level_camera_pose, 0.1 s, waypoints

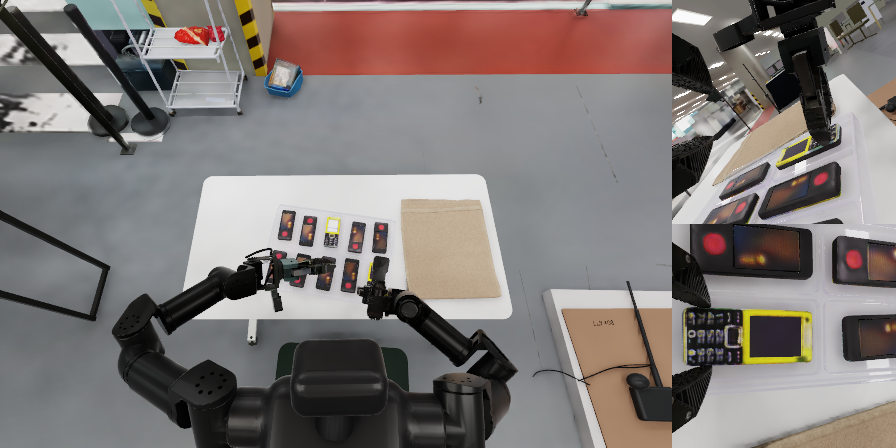R 114 1217 291, 6 94 33, 99 0 -17, 55. L -31 1076 350, 94 25 21, -33 79 52, 41. Camera 1243, -1 91 42, 100 2 0
R529804323506594533599500483055 L492769337594525521467579552041

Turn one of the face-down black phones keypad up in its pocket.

R529806323506594533599500483048 L492769337594526521467579551042
